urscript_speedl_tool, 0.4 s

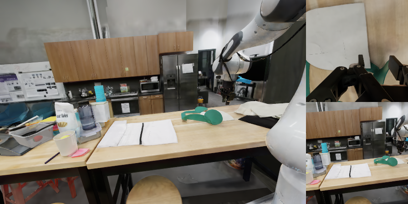R 507 248 769, 1 99 15, -8 15 -99, 45. Camera 411, -2 25 97, 100 9 0

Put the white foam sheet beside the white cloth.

speedl(in_tool([0.029, -0.010, 0.002, 0.00, 0.00, 0.00]), a=5)
rq_move(123)
